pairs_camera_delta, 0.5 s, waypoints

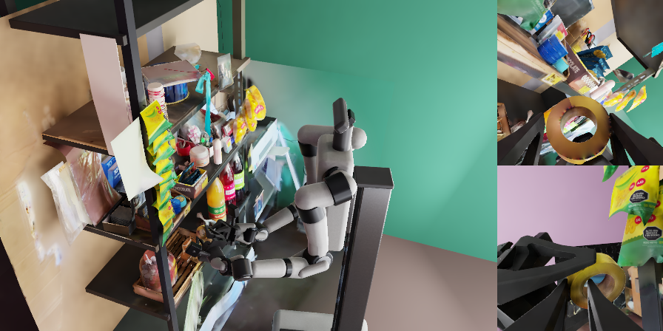R -141 246 1701, -68 -4 -73, -68 -33 65, 17. L -163 243 1697, -44 -62 65, 57 -75 -34, 54. Base. Camera 1197, 0 -83 -56

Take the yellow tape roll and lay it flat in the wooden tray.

R: position x=+0 y=+0 z=+1 rotation rx=+0.0 ry=+0.1 rz=+0.3 grip=-4 | L: position x=+0 y=-1 z=-1 rotation rx=+0.4 ry=-0.3 rz=+0.7 grip=-12 | base forward=+0 left=+0 turn_left=+0.0
